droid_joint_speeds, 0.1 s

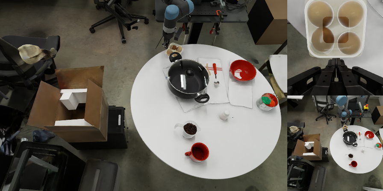R joints -231 -8 133 -215 -90 -116, 288 -149 50, 0 -1 -100, 90 -43 0, 1. Camera 1234 -305 1106, -47 0 -88, 0 100 0

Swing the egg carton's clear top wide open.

[0.04, -0.15, 0.11, 0.04, 0.00, 0.04, 1.00]
